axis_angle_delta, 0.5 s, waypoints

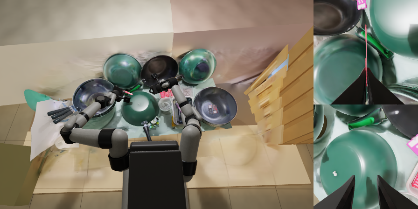R 547 6 171, 23 57 -78, 53 -75 -39, 33. L 522 213 203, 62 -41 -67, -60 30 -74, 1. Camera -157 -1 1313, 46 -2 -89, -2 -100 1

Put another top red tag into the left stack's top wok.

right position: 4.8 -7.9 -4.5; rotation: -0.74 -0.27 -0.62 23.7; gripper: 3.2
left position: 2.1 10.9 0.5; rotation: 0.14 0.41 0.90 23.6; gripper: 0.0
